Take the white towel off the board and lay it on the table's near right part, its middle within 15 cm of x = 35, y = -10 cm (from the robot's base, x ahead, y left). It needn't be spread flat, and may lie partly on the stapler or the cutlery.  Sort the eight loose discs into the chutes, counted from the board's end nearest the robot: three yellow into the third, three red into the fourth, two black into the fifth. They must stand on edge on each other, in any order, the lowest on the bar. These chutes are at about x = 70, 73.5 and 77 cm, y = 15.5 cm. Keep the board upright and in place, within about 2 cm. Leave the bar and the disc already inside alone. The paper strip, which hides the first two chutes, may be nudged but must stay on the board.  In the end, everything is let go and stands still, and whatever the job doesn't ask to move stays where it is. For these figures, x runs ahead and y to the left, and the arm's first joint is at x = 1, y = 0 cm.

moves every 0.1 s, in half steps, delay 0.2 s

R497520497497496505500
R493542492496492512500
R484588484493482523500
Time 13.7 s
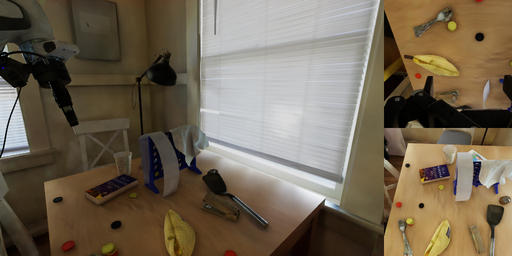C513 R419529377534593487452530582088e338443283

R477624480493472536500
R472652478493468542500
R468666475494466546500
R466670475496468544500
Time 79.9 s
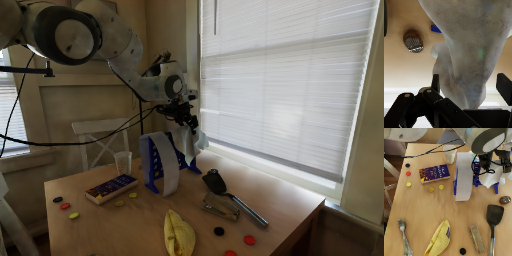C513 R494560481521593531429493570074e425473359

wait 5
R499500496500500500460
R499498496500500500460
R499498496500500500460
R499498496500500500460
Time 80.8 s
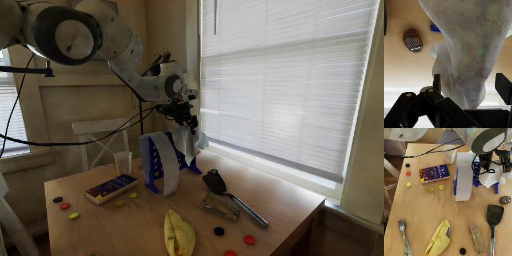C513 R494560481522593531429493570061e425473359

R499498496500500500460
R499500496500500500460
R497500497500500500466
R497502497500500500467
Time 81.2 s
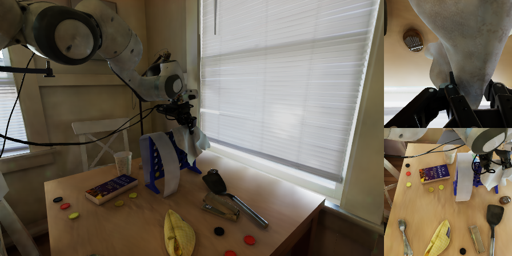C513 R495560481522593531429493570034e425473359

R495502497498500501467
R495502497498500501468
R495502497
R495502497
R495502497
R495502497
R495484497
R495466497501500502490
R495428497503500503490
R497394499504500505490
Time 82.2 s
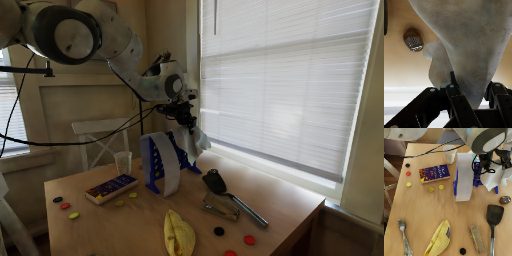C513 R494559481522592531429493570032e424472359

R496366495504502507490
R496352495507500508490
R496336493510500505490
R496330493513500500490
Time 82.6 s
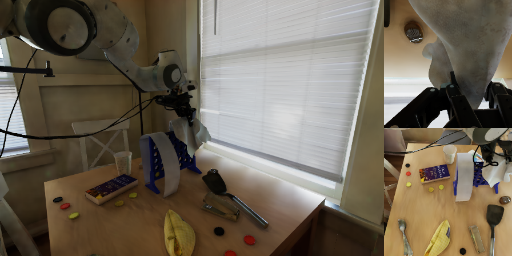C513 R494544481522592533429492570032e422467356

R492324488513500496490
R485320482515500493490
R477324463509502489490
R472330446506504485490
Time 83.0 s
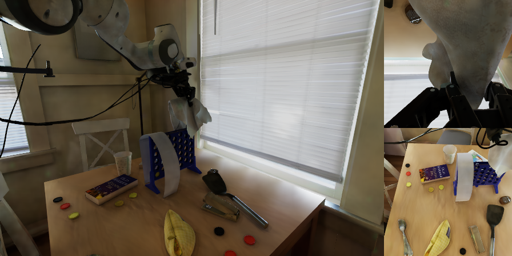C513 R494519481526588539429490570032e417458351

R476374403491510478490
R481416367477516470490
R492464338465522463490
R497492326458526461490
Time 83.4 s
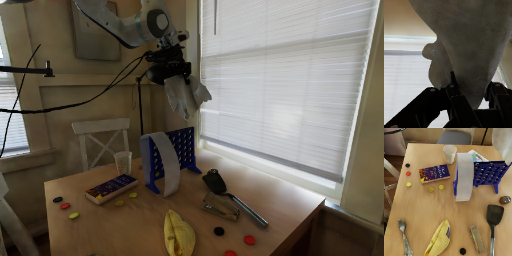C513 R491497472537585537430499571032e409447343

R490512324455528460490
R482520327455526460490
R463538333456524462490
R449550336454522463490
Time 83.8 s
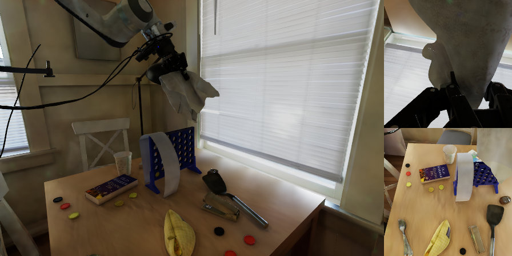C513 R491498448557581512441531575032e397438334

R434568347457518466490
R423578359458514470490
R416588374464510474490
R409592387465508476490
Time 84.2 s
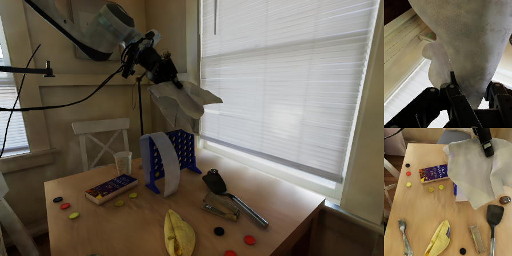C513 R484510425570570487455558568032e388434328

R409594398468508479490
R408596406468506479490
R413596411471506482490
R416598414473506482490
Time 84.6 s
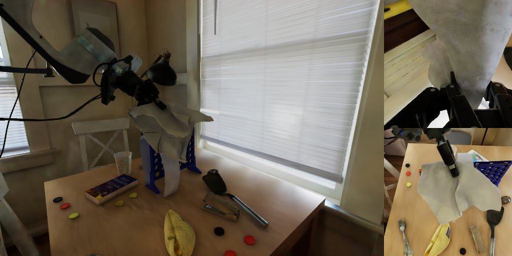C513 R470527407575559470464574557032e383433326

R424604418474506485490
R428610423475504487490
R435616427477504489490
R441620429480504490490
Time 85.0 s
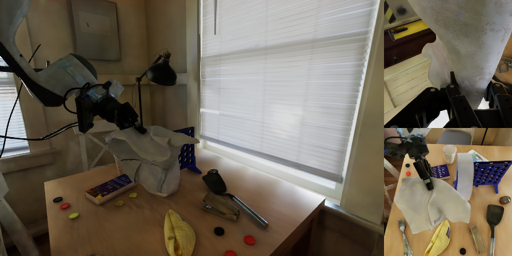C513 R457544390578548459471585545032e383434329

R449610441485502492490
R457600453487502494490
R468574475492502494490
R478554491494500496490
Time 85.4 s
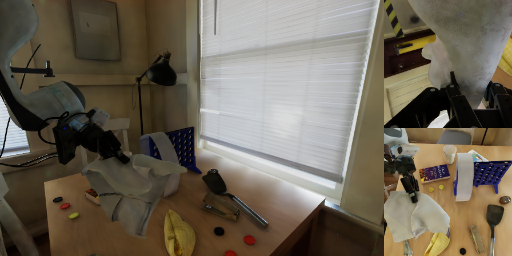C513 R449562375578540453475590535032e388437336

R487530511
R492512522
R497502528
R499496530
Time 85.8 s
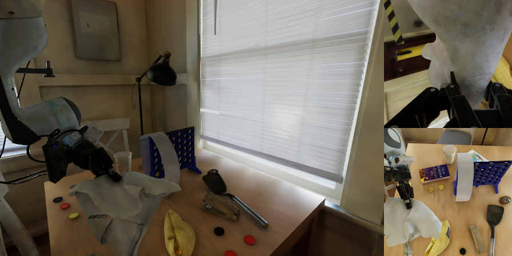C513 R446569370579538451475592532032e392439341

R499496530
R497496530
R499498528
R499500523
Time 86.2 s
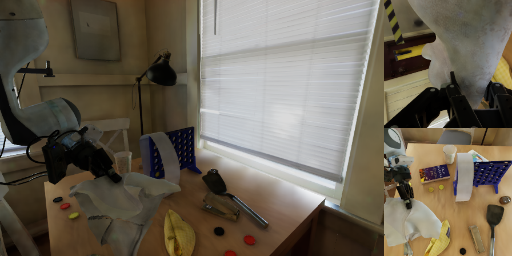C513 R446568371579538452476592532032e392440342

R500504513
R499506504
R500504500
hold
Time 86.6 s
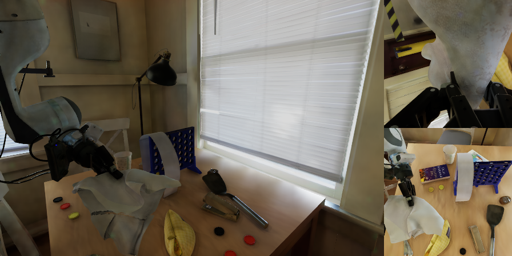C513 R446568374579538452477591533032e392440343

hold
hold
hold
hold
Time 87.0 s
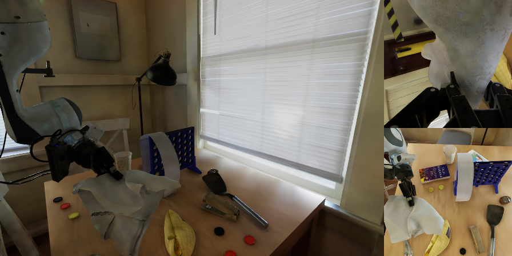C513 R446569374579538452477591533032e393441345

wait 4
R499510498
R498522501
R491548511
R484570522
R473584540
R465588554
R465588558
R467586559
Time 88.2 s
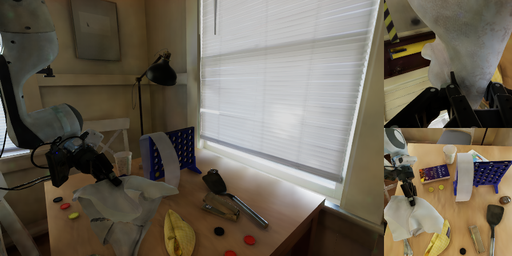C513 R443577377579539452476591534032e397446350

R473584551
R479584545
R486574534
R490566527
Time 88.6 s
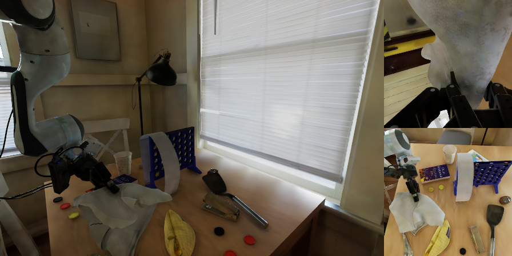C513 R438587385579539453475591534032e400455360

R494552519
R497540516
R499526511
R501516508
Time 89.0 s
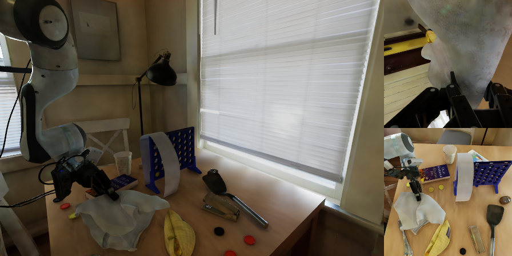C513 R436595388579539452476591533032e402462366

R502512506
R501510504
R501508502
R501508502
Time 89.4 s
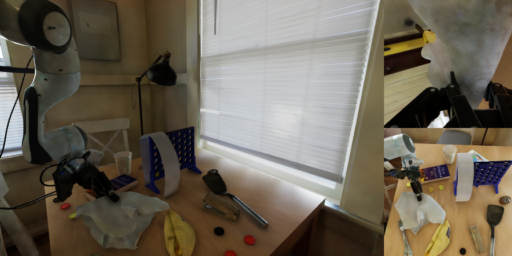C513 R436596388579539452476591533032e402464367

R501506502
R500504500
hold
hold
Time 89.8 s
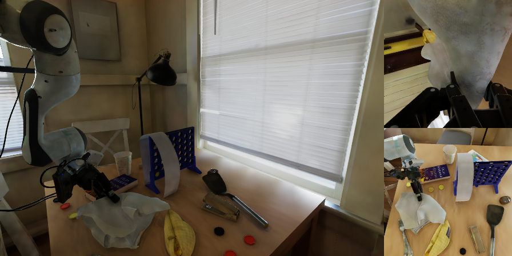C513 R436596389579537452477592533032e401465368

hold
R500508500503502501515
R500512500503502503515
R496520501506500504534
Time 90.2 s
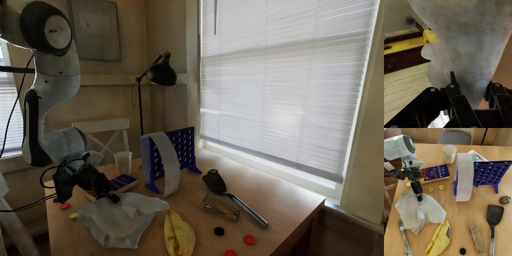C513 R436597389579537452477592533032e401465369

R495526504509500508527
R486528509515500512527
R477528512518500517517
R470524516523500520512
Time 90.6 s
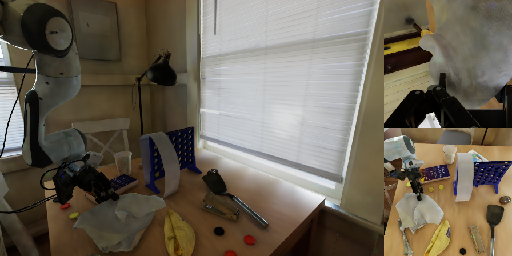C513 R435599389579539453476591535068e402465369

R465518516526500521505
R461508517528500522500
R456500515529500524500
R451490516532498525500
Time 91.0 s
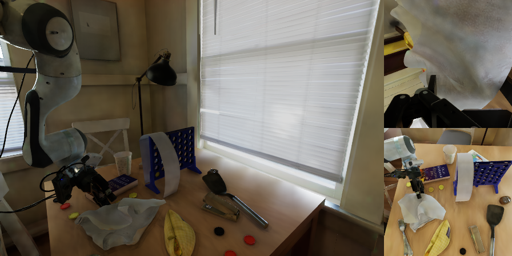C513 R431604393576549457470584545081e402464368

R447482518534498525500
R441466520534498525500
R436454523534498525500
R434428524534498525500
